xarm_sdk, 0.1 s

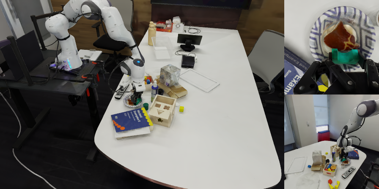R 549 -186 39, -6 8 -99, 36 93 5, 62. Camera 752 -1228 955, -12 77 -63, 99 16 0
arm.set_servo_cartesian([548.7, -185.5, 39.3, 177.0, -5.1, 158.9])
arm.set_gripper_position(601)

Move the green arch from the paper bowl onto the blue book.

arm.set_servo_cartesian([547.4, -186.5, 48.8, 177.3, -5.2, 158.8])
arm.set_gripper_position(220)
